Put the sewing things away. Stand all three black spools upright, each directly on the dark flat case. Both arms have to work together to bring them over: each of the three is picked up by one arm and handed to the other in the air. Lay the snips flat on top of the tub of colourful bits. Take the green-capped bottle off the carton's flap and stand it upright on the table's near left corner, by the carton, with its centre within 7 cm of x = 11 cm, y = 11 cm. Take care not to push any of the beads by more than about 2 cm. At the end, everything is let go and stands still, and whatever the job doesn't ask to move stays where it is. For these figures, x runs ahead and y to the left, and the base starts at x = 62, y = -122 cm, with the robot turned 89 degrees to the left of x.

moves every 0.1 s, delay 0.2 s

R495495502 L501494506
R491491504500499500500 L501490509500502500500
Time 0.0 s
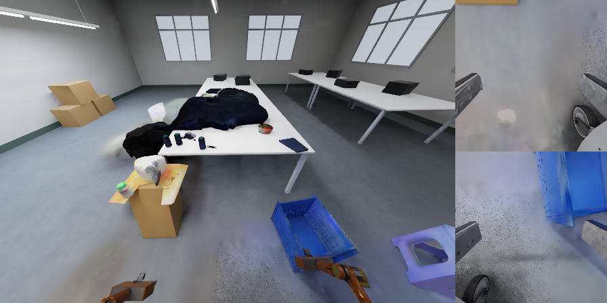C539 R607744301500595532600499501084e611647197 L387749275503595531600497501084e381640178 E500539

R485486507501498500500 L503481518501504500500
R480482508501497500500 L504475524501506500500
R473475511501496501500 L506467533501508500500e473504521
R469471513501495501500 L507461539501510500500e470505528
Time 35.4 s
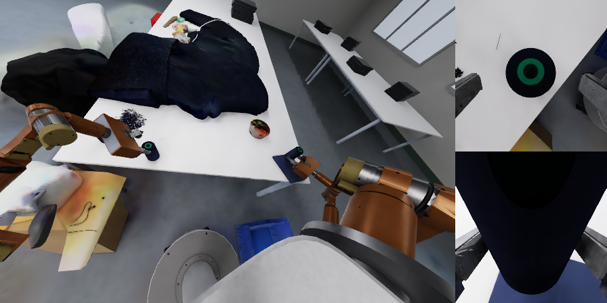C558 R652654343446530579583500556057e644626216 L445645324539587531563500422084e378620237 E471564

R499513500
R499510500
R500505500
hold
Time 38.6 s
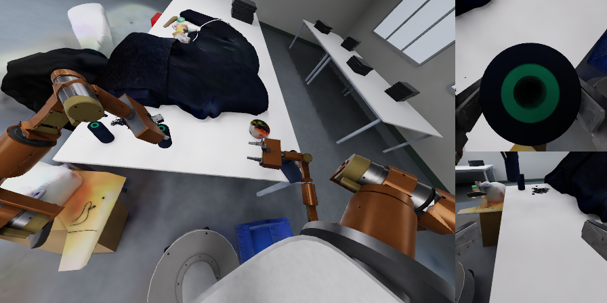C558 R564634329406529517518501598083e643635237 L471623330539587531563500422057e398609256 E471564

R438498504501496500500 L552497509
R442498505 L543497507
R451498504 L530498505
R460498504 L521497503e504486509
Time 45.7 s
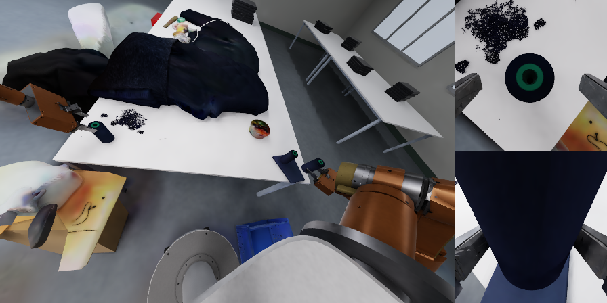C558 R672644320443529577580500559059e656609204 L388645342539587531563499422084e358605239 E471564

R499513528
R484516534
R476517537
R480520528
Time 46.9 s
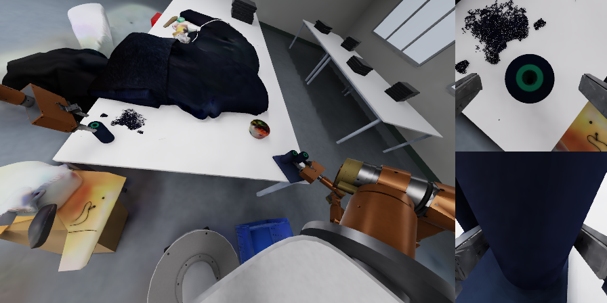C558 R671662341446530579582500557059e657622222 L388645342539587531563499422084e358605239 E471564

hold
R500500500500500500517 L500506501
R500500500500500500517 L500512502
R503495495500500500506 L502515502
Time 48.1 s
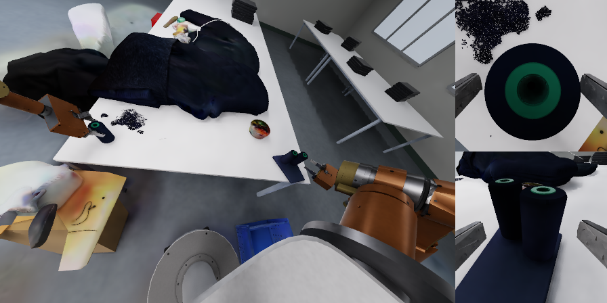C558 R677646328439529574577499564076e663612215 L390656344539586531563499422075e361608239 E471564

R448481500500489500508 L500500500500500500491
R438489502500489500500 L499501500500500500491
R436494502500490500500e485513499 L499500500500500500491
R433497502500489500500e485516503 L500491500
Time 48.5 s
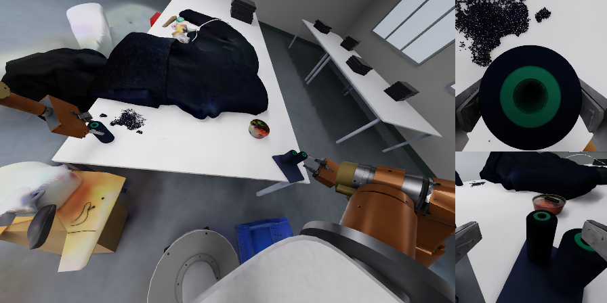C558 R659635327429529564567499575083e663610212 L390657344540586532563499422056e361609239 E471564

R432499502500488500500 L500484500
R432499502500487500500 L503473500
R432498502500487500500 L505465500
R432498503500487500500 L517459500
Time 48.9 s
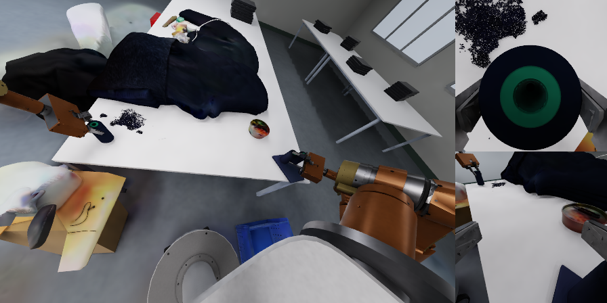C558 R630635327419529551553500585083e658615213 L391653344540586531562499422056e361608239 E471564

R433499503500487500500 L529458499
R433499503501487500500 L545467498
R433498502501488500500e488523529 L557476497e524506513
R434498502500489500500e486523530 L561485496e530510513
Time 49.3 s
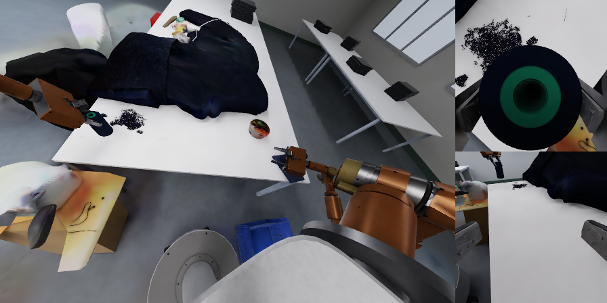C558 R601634328411529534536500593083e656621221 L399637343540586532563499423056e362605243 E471564

R432498503500489500500 L565490496
R432498503501491500500 L565492495
R433498503501492500500 L565492495
R434498503500493500500 L564492496
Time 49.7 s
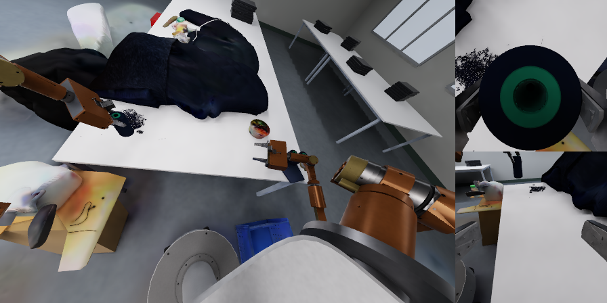C558 R572634329406529519520501598083e650631234 L425630342540586532563499423056e373607248 E471564

R434498504501494500500 L564493496
R436497505501496500500 L565492495
R440498505 L565491495
R450498504 L565491496e546498512
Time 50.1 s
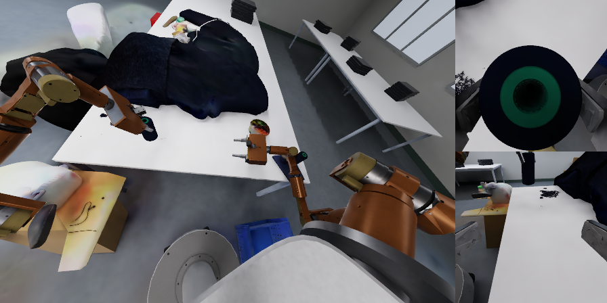C558 R544634330405530510510500599083e639640247 L452628339540587531563499423056e388608254 E471564

R460498504 L564492496e546496511
R472500503 L561492495
R481499502 L558492496
R491500501 L547493497
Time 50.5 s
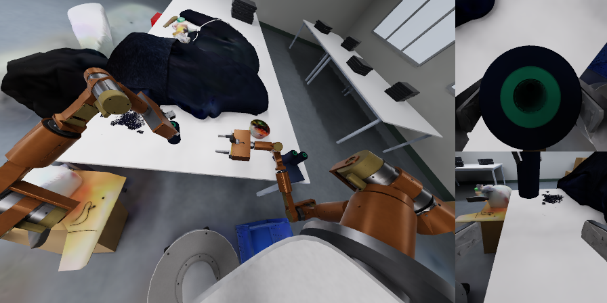C558 R525633332405529509510499600083e627645255 L479624337539587531563499422056e406606259 E471564

R497500500 L539494497
L527496498e508486509
L518497499e499486509
L508498501
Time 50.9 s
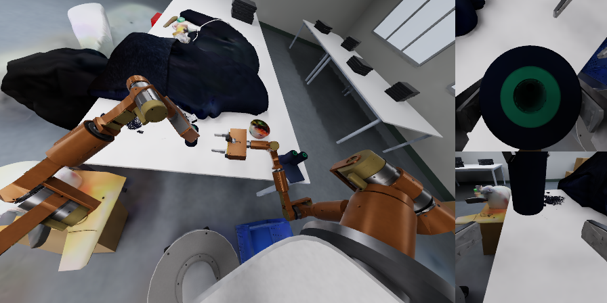C558 R521633333405529510510499600083e624646256 L499622335540587530563499422056e418603262 E471564

L502499501
hold
hold
R493499500
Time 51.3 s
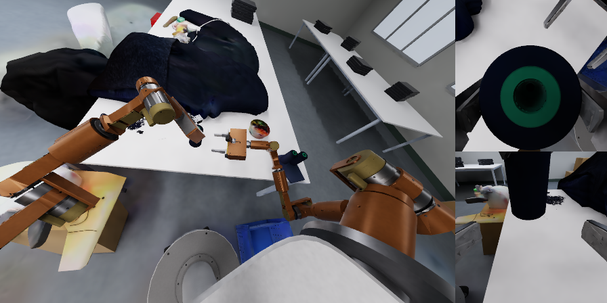C558 R521633333405529510510499600083e624646256 L502621335540587531563499422056e418599264 E471564

R486499500
R476498500
R470499500
R468498501
R468498502
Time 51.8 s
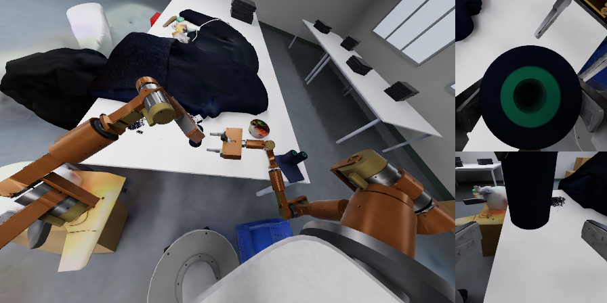C558 R514633333405530510510499600083e618647258 L502621335540587531563499422056e418599264 E471564

R475498502
R482499502
R487500502
R488499501
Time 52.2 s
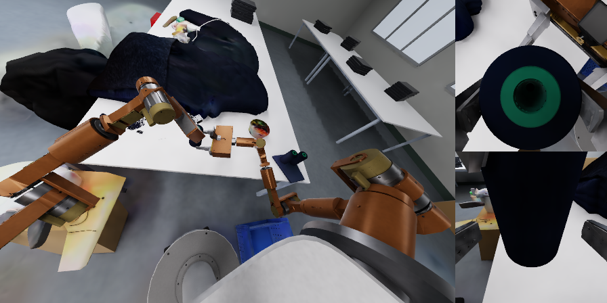C558 R502633333405530510510499600083e610648260 L502621335540587531563499422056e418599264 E471564

R493499500500500500465
R498500500500500500465
R500500500500500500485
R500500500500500500491
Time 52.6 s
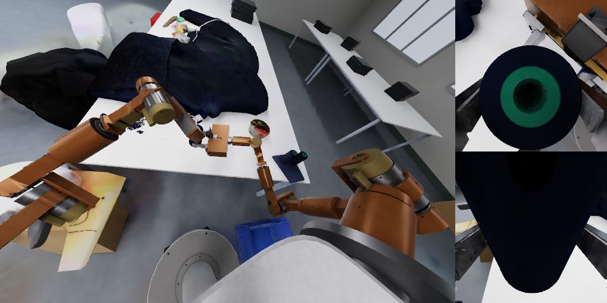C558 R498633334405529510510499600064e606648261 L502621335540587531563499422056e418599264 E471564

R500500500500500500491
R500500500500500500491
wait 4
L500500500501500500514
L500500500501500500513
hold
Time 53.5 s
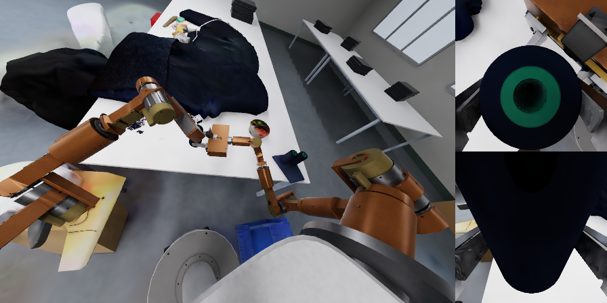C558 R498633334405530510510499600058e606648261 L502621335540586531563499422060e418599264 E471564

hold
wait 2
L497494497500500500505
L494487495500500500505
L487480491
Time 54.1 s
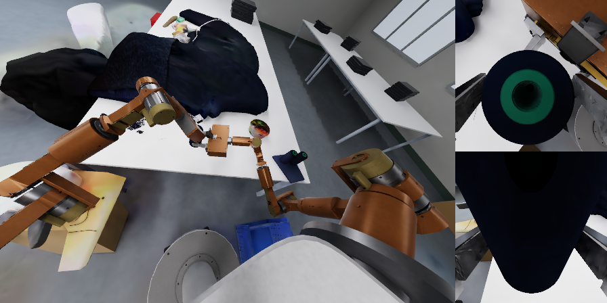C558 R498633334405530510510499599058e606648261 L502620335540586532562500422071e417599264 E471564

L480474487500499501500e478488507
R508500500 L466480483e466494503
R516500499 L454487480500498501500
R527500497500502500490 L445500478499497500500
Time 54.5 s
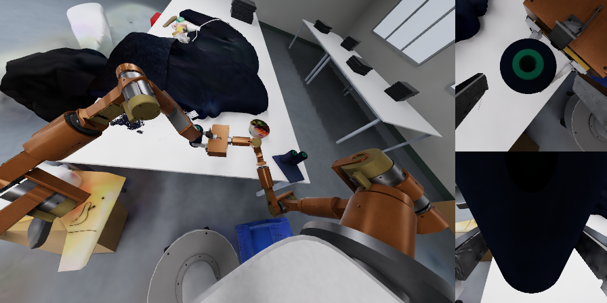C558 R499633334405530510510500600058e607648261 L495612330540586532563500422074e411598265 E471564

R536500497500504500490 L441508477499498500500
R549501496500505500490 L437512476499497501500
R557501495500506500490 L438512476500497501500
R561502495500507500490 L440512476500497500500
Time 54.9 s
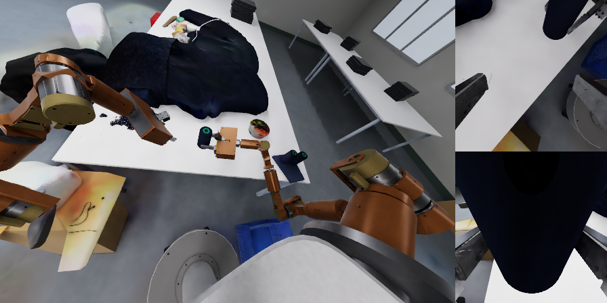C558 R508633333405529512513500599058e614647257 L475611322538587532565499424074e396602260 E471564

R566502494500508500490 L438512475499497500500e462521465
R567502494499510499490e545475456 L438512475499497501500e465519463
R567502494499511499490e541471454 L439512474499496501500
R568502495500511500490 L439512473499496501500
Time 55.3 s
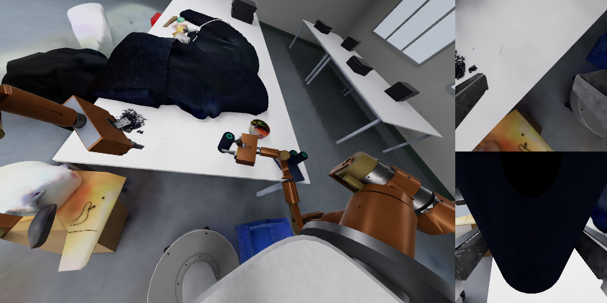C558 R538633331407529524525500597058e632640239 L446616311536587534569500428074e375611246 E471564

R567502494500511500490 L439512472499496501500
R566502494499512500490 L441511471499496501500
R567501494499512500490 L441511468499496501500
R566501495499512500490 L444511467499497501500e474508448
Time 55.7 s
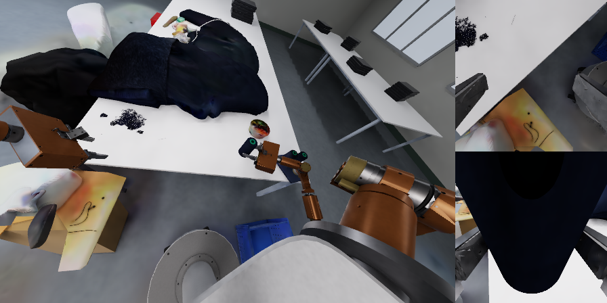C558 R566633329412529539540499592058e644628220 L421620300533588535573500432074e359616228 E471564

R567501495499513500490 L444511465499496501500e476507445
R567502494500513500490 L445511462499496500500
R567501494500512500490 L445510461499496501500
R567501495499512500490e505478481 L447510459499496501500
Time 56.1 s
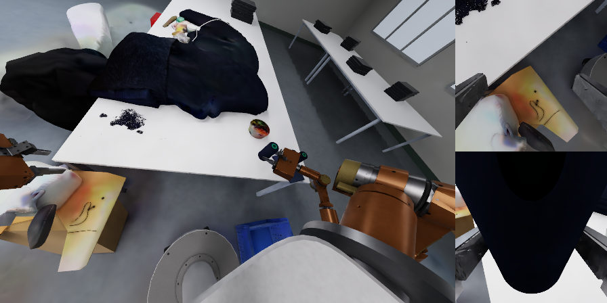C558 R595633327421529554557499582058e646617204 L396625286530588535576500436074e347618206 E471564

R567501495500511500490e507480485 L448510457499496501500
R567500494500511500490 L449510456498496501500
R567500495500511500490 L449510456498497501500
R565501495500509500490 L450510457499497501500
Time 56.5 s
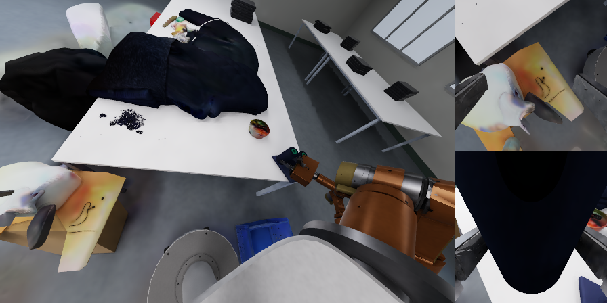C558 R619633325430529565568499573058e647609197 L376628271528589536580500440074e339616182 E471564

R567500495500508500490 L450510456499496500500
R565503496500507500490 L450511455499497500500
R562506496500506500490 L450510455499497500500
R548515497500504500490 L450510456499497500500
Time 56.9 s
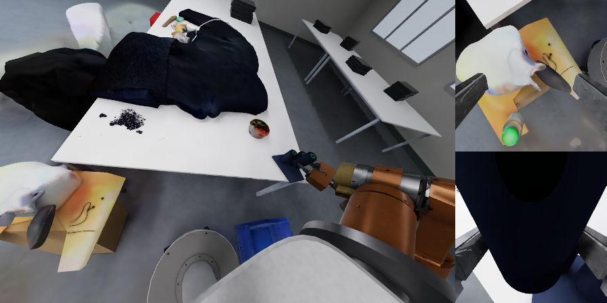C558 R652634322441529576579500561058e651605196 L352632251525590537583500444074e338611154 E471564

R536523498500503500490 L451510456499497500500
R519534499 L452515458499497500500
R506541500 L453520459
R500539501 L463532468499498500500e512499480
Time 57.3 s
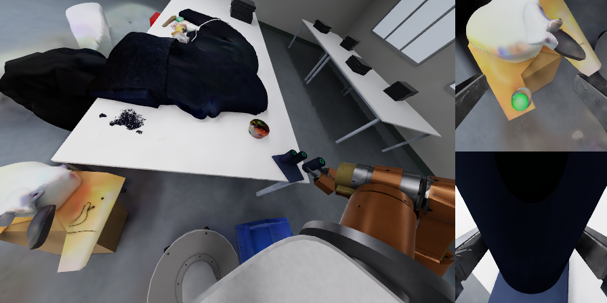C558 R671642321446529579582500557058e656606201 L330636233523590538585501447074e342609137 E471564

R499533501e492518514 L473541478e513504487
R499524501e493515511 L485549488
R500516501 L494553497
R500511501 L501546503
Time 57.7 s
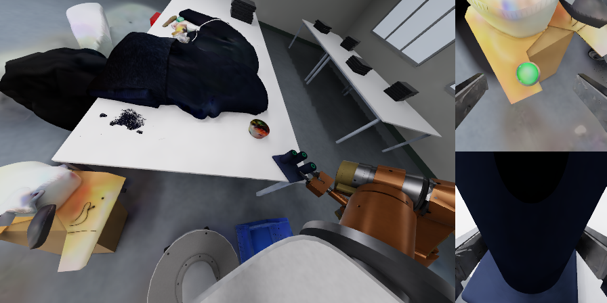C558 R671658321446529579582500557058e654613206 L316651221522590537586500448074e347610130 E471564

R500509501 L503536505
R499505500 L503525505
L502517503
L500507501
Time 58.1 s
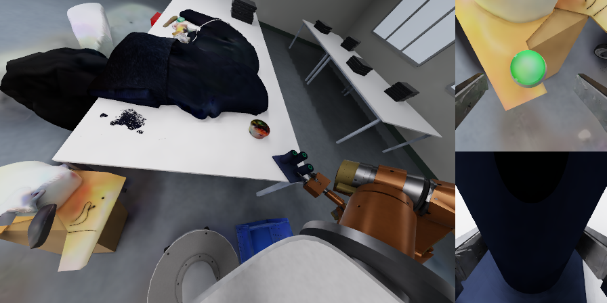C558 R672662321446529579583500556058e653615209 L316669222523590537586499449074e352615131 E471564

hold
hold
hold
R500500500500500500518 L498507501500500501493
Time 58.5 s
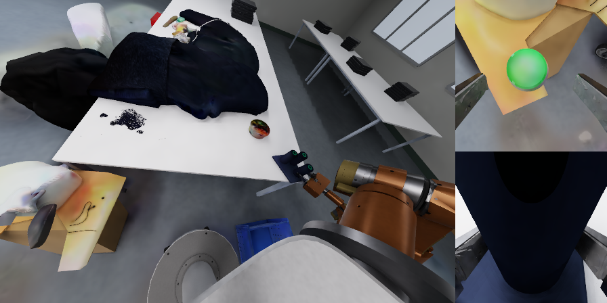C558 R672663321446529579583500556058e653615209 L316672222523590537586499449074e353617132 E471564

R500500500500500500518 L496514502500500501493
R504496495500500500507 L499517504
R508493490 L502517507
R512489483 L504516508
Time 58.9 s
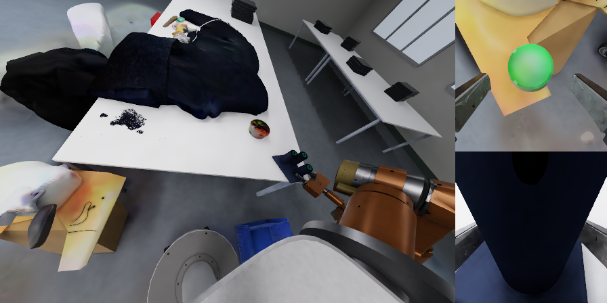C558 R672662320446529579582500557076e653615208 L315676223522590537586500449069e354618133 E471564

R515486477 L504514508
R520483472 L504513507
R522481469 L504512507
R520482472 L503506504500500500470
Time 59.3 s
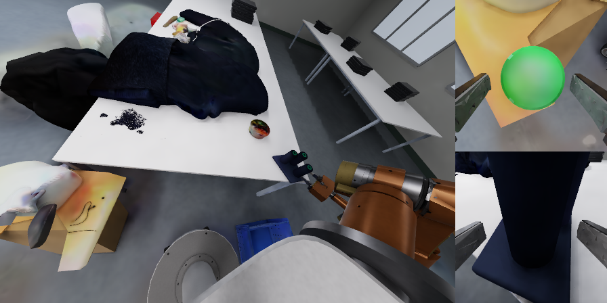C558 R677657313445529579582500557076e655611205 L316682226522590537586500449068e355621136 E471564

R518485475 L501501501500500500470
R513489482 L500500500500500500488
R509492487 L500500500500500500490
R504496494 L500500501500500500490
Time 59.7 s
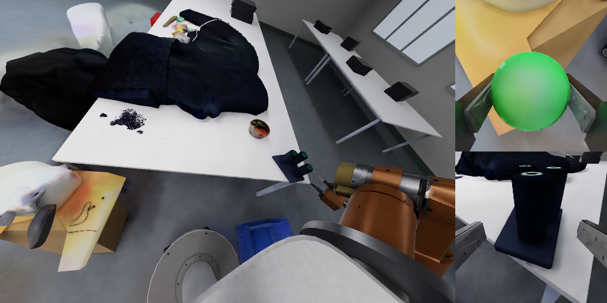C558 R684651303445529579582500557076e657605201 L317685227522590536586500449049e356622137 E471564

R502499498 L500500501500500500490
L499492499
L499484499
L499474498
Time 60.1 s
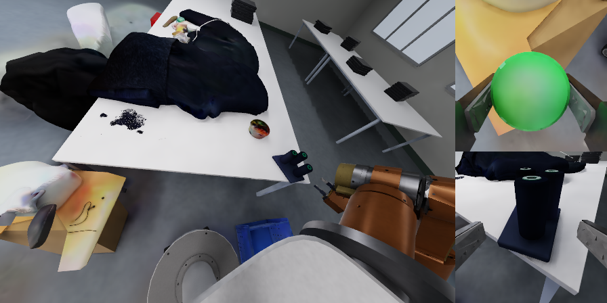C558 R686649299446529579582500557076e658603200 L317685227522590537586500449049e356622137 E471564

L497466496
L496455495
L496448494
L495440494
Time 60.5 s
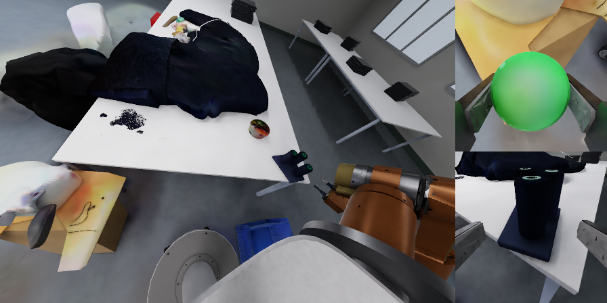C558 R686649299446529579582500557076e658603200 L317672227522590537586500449049e353618135 E471564

L495437494
L498441498
L500448502
L506461515
